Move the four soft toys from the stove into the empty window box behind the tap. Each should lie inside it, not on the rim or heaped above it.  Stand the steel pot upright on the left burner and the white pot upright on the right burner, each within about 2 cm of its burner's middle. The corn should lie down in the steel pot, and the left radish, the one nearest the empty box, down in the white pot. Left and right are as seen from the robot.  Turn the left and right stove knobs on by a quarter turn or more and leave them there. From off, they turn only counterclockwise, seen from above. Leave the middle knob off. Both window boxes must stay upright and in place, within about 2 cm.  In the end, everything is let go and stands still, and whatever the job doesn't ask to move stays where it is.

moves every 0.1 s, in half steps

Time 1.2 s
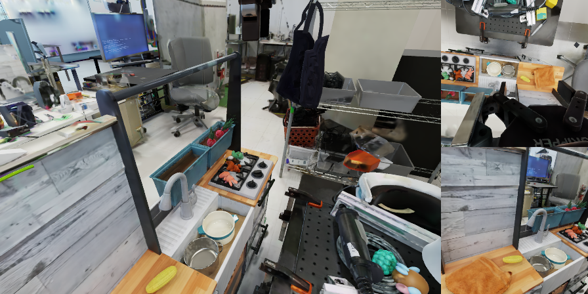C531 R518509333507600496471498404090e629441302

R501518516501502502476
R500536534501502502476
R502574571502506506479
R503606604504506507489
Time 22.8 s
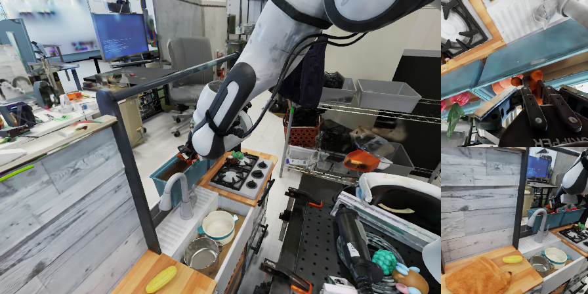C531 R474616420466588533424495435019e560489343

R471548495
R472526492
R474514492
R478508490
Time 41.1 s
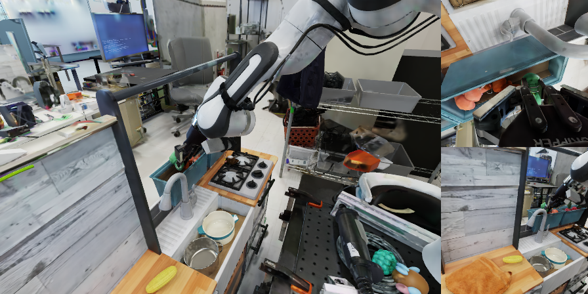C531 R468615407451587502443470424022e579491366

R491508505
R497504503
hold
hold
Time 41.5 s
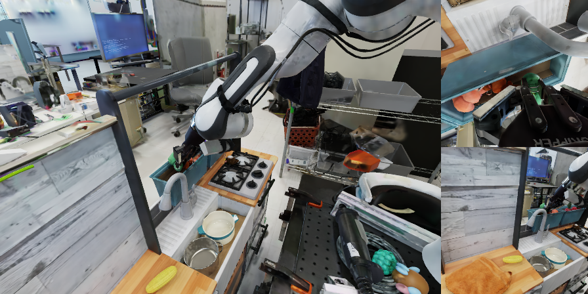C531 R466616408450587503442469424022e577492366

R503496501
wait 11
R504498499
R503510497
R501524496
R500532494
R498540494
R497540497
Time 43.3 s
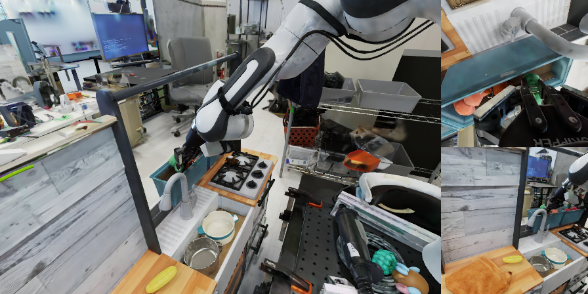C531 R467618407451587502442469425022e577493366

R495536497
R492528501
R490520501
R489516504
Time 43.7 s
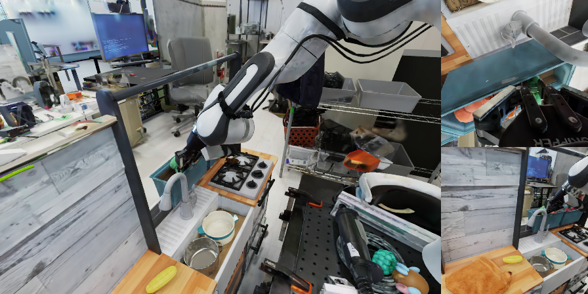C531 R468620407451587502441469425022e577495367

R489514504
R489514504
R489514504
R489514504
R491510505
R493506504
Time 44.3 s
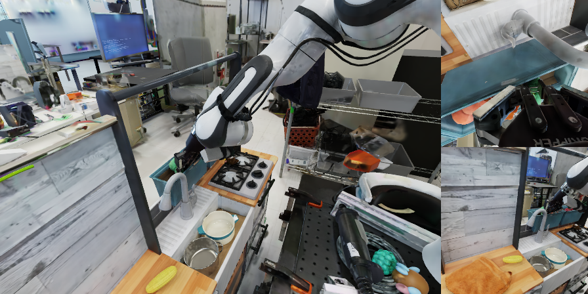C531 R467622407450587503442469425022e576496367

R497502503
hold
hold
hold
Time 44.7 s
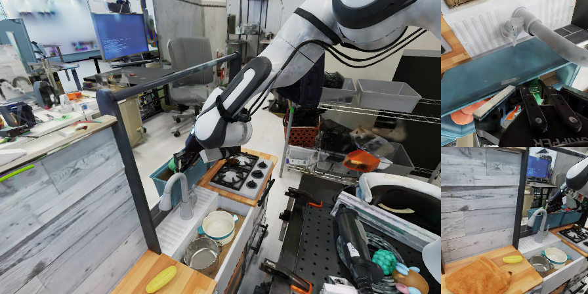C531 R466622407450587503442469424022e576497367

hold
hold
R502498499499500498517
R502498499499500498517
R502498499499500498517
